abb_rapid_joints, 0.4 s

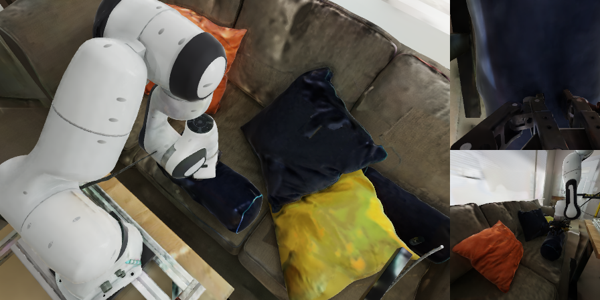R joints 3 48 2 -147 8 195 88, 361 28 292, 0 0 -100, 100 2 0, 22. Camera 87 -297 1316, 33 30 -89, 67 -75 0
MoveAbsJ [3.1,48.3,2.5,-146.5,7.5,195.1,87.7], vmax, fine, tool0;
g_MoveTo 22.2;

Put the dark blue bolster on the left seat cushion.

MoveAbsJ [11.4,34.9,3.2,-153.1,14.1,188.3,91.0], vmax, fine, tool0;
g_MoveTo 0.1;
